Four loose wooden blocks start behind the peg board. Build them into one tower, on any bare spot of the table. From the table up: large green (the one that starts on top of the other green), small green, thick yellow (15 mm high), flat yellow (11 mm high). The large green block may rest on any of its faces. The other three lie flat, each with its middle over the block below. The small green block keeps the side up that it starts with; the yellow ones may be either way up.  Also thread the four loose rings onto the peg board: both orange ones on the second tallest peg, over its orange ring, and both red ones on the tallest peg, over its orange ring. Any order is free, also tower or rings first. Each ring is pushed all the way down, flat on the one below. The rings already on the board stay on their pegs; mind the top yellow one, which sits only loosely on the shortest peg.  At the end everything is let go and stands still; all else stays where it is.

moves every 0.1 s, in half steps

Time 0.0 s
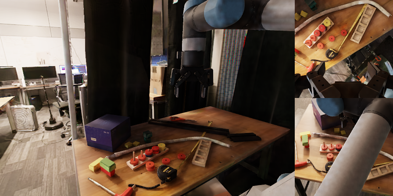C514 R538536384498600504600502493085

R496504510500498500500
R484514539500488500500
R464534578498476498500
R445558616498464498500
R427584641498456498500
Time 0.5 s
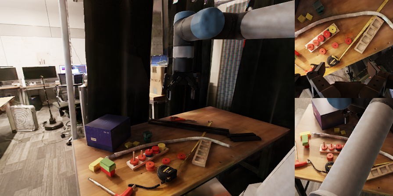C514 R531543400498600503600502508085

R413610654498450498500
R401636654498446498500
R395656643498446496500
R398668623496446496500
R407668602496450496500
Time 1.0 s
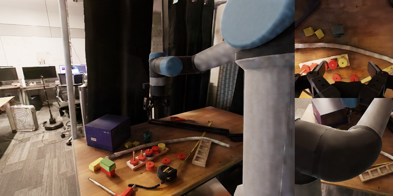C514 R509575433500600501588500548085

R420656576496456498500
R437628553498468500500
R461582528498480500500
R482538509500492500500
R494512500
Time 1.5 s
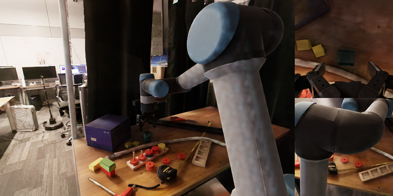C514 R499596442500600500577500564085

R498504498
R500504496
R500504496
R500504496
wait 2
R496506508498502500471
R489508516498504500471
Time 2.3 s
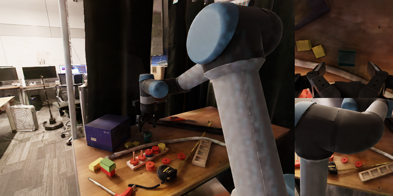C514 R498596443500600500577500563076

R491518516500504500472
R496526506500502500487
R500530500
R500524500
R500518500
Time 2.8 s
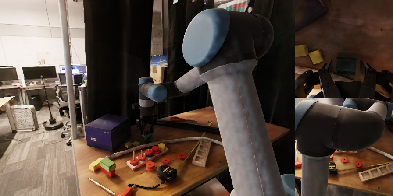C514 R497601444500600500578500562056

R500510500500500500493
R500506500500500500493
R500504498500502500493
R500504498
hold
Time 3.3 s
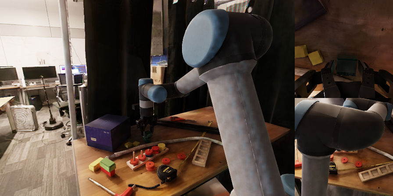C514 R497602444500600500579500562048

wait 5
R500500500
R500498500
R500498500500500500460
R500498500500500500460
R500498500500500500460
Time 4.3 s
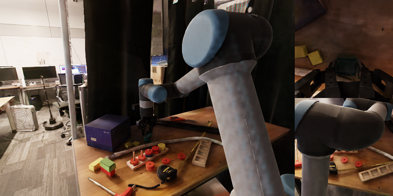C514 R497602444500600500579500562036

R500498500500500500464
R500498500500500500464
R500498500500500500464
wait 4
R499480516
R499462530
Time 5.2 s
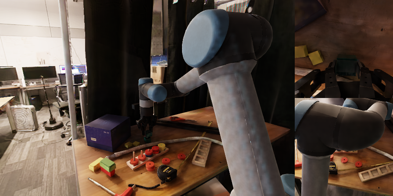C514 R497600445500600500579500562036

R498452546
R498460550
R500478536
R501492518
R504502504
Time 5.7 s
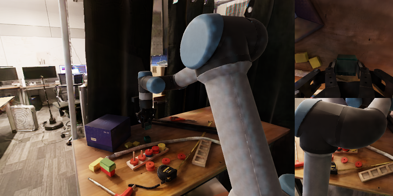C514 R496593452500600500579500562036

R502502502
R502504502
R502504502
R502504502
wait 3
R499524520
R497570556
R497588570
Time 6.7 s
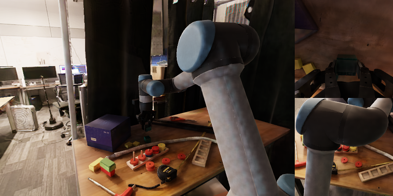C514 R496601458500600500579500562036

R498558546
R499516514
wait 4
R500504502
R500510500
R500512500
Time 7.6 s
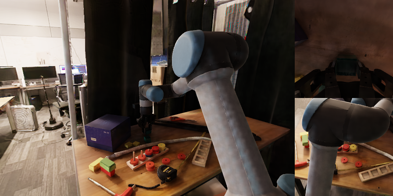C514 R496606462500600500579500562036

R500512498
R500508498
R500508498
R500506498498500500516
R500506498498500500516
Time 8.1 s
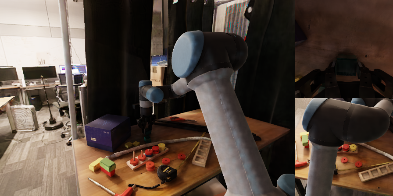C514 R496607462500600500579500562039

R500506498498500500516
R500506498500500498511
R500504498
hold
hold
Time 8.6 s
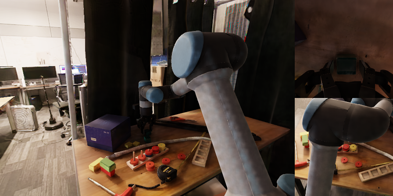C514 R496608462500600500579500562052

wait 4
R502482496
R502462494
R509430482500500500496
R515410473
R526404453
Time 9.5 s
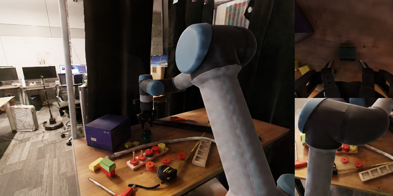C514 R498596458501600499579500562048

R533412443
R530432447
R526448457
R515472479
R508484490
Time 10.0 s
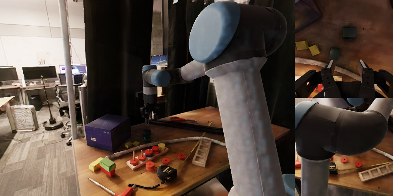C514 R503585448501600499579500562048

R502494502
R502494502
R502494502
R502494502
R500494502
R500496502
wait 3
R496508498500504502500
R484536489500516502500
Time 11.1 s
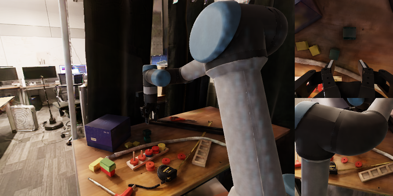C514 R503586448500600500580500561048

R473568477500530500500
R466590466500538500500
R468588464498536500500
R475568471498526500500
R487536483498514498500
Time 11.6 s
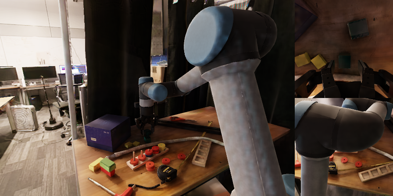C514 R497600443500600500592500540048

R494516492
R498508496
R498508496
R498508496
R498506496
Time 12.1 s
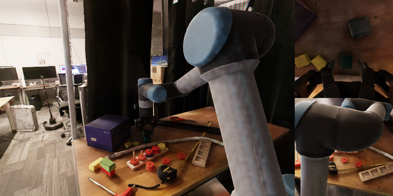C514 R497601442500600500592500539048

R500504498
hold
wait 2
R500514500500496500500
R500526500500492500500
R502534500500488500500
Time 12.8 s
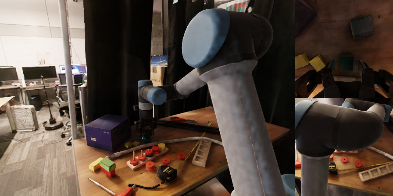C514 R497605442500600500591500541048

R502522500500492500500
R500516500
R500512502
R500510502500500500491
R502504500500500500491
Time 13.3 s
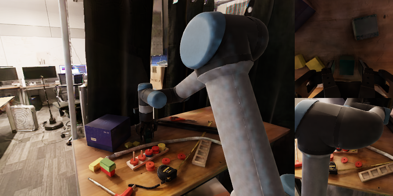C514 R497608442500600500590500544043

R502500500500500500491
hold
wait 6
R500496500500500500495
R500496500500500500495
R500496500500500500461
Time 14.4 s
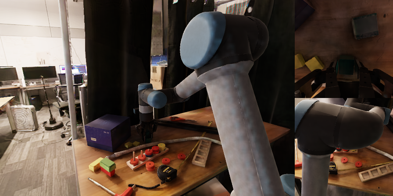C514 R497608442500600500590500544033

R500496502500500500466
R498496502500500500467
R500498500500500500473
R500500500500500500473
R500500500500500500473
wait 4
R499476512
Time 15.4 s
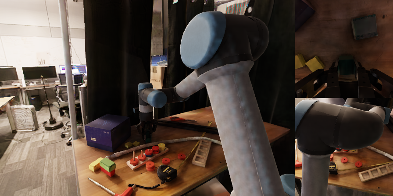C514 R497607442500600500590500544027

R499452526
R498436542500482500490
R500440550500466502490
R500464534500470502490
R501486516500488500490
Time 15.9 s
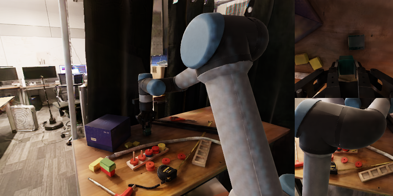C514 R497596450500600500582500557027

hold
hold
R498504500
R498504500
hold
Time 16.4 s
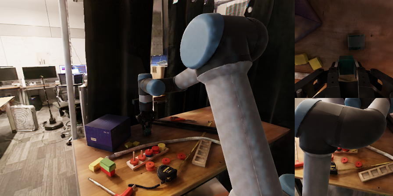C514 R497596450500600500582500557027

hold
hold
R499504526500496500490
R497512572500488500490
R498518590500486500490
R499512560500490500490
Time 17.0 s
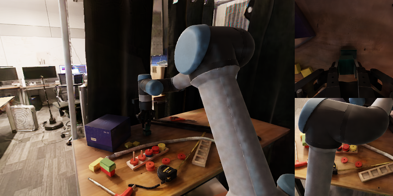C514 R496598461500600500579500562027

R503506518
hold
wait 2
R502506500
R502512500
R502514500
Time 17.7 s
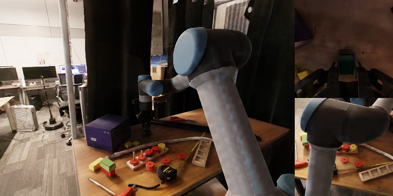C514 R496600462500600500578500562026

R502512500
R502508498
R502506498
R502506498500500500515
R502504500500500500515
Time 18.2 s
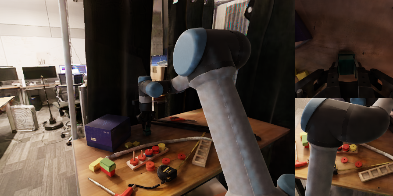C514 R496601462500600500578500562029

R502504500500500500515
R502502500500500500510
R500500500
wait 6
R498478498
R496456496
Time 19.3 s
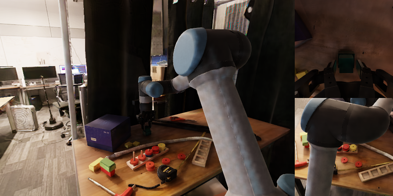C514 R496601462500600500578500562041

R492440490500484500509
R489438487500466500509
R490458490500470500509
R494476496502488500500
R496492500
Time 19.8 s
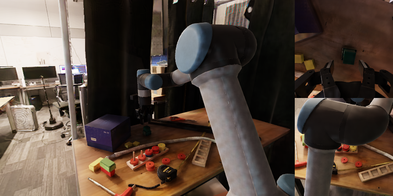C514 R495591460500600500569500573051

R496492500
R498494498
R498496498
hold
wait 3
R466518466500482500500
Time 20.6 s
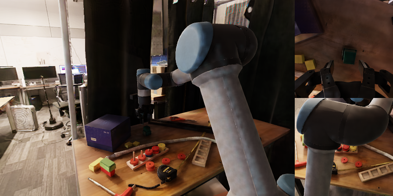C514 R494591460500600500568500573051

R397556387500444500500
R347590311500410500500
R366584314498414500500
R435546397498454500500
R483512471500486500500
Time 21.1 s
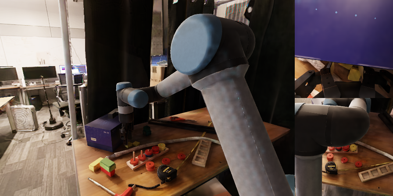C514 R471604430500600500526500597051

hold
hold
hold
hold
R502472498
R502442500
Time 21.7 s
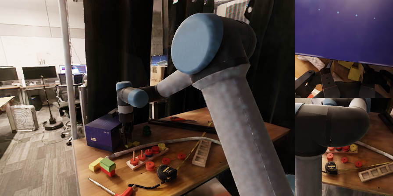C514 R471604430500600500526500597051

R500418500
R500416502
R500444502
R500474502
R500498504
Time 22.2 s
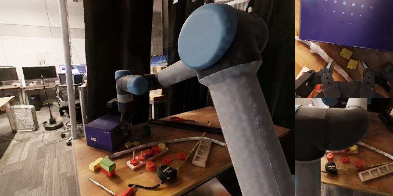C514 R472590430500600500526500597051

R500498504
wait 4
R498532502
R498590502500498500500
R500614500
R502578498
R502528496
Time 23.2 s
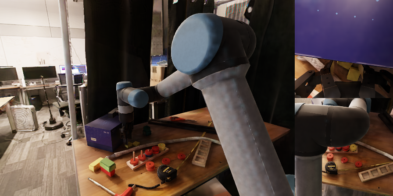C514 R471604431500600501525499597051

R502508496
R502508496
R500506498
R500506498
R500504498
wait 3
R500472498
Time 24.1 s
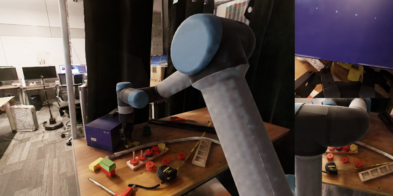C514 R471604431500600500525500597051

R500442498
R500416500
R498412502
R498440502
R498470502
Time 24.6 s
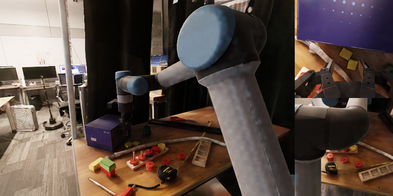C514 R472591430501600500525500597051

R498490502
R498490502
R498492502
R498494500
R500496500
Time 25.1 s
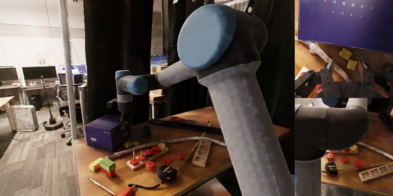C514 R471590430500600500525500597051

hold
hold
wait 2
R500532502
R498590502
R500614500
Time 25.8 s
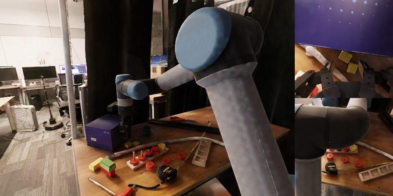C514 R471598431500600501525499597051

R502578498
R502528496
R502508498
R502508498
R502506498
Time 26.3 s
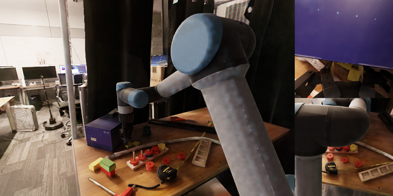C514 R471604431500600501525499597051

hold
hold
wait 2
R500470500
R500440500
R500416502
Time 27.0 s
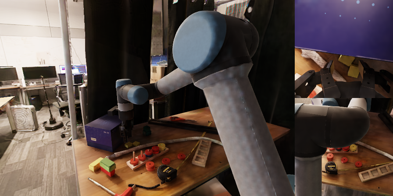C514 R471601430501600500525500597051

R498412502
R498440504
R498468504
R498490502
R498490502
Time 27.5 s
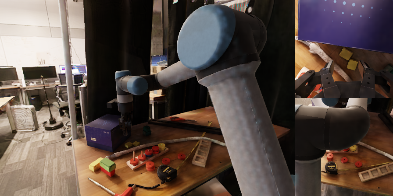C514 R471590430501600500525500597051

R500494502
R500496502
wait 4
R500530500
R500588500500504500500
R502614498498506500500
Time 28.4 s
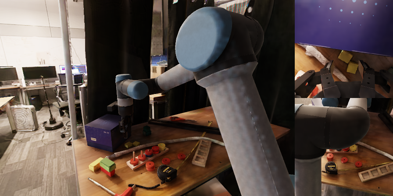C514 R471595431500600501525499597051

R502580498498506500500
R502530498
R502508498
R502508496
R502508496
R502506498
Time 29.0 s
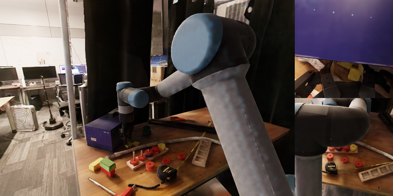C514 R471604430500600500528500596051

R502504500
R500504500
hold
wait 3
R500470500
R500440500
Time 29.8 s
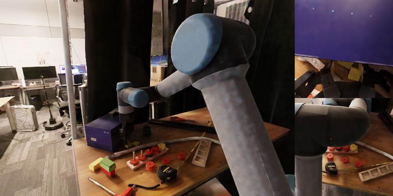C514 R472602430500600499528500596051

R500416500
R498412502
R498440502
R498468502
R498490502
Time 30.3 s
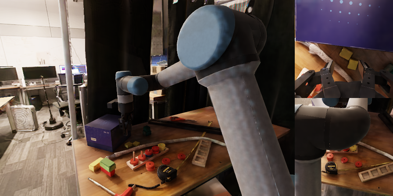C514 R472591430500600499528501596051

R498490502
R498490502
R500494500
R500496500
hold
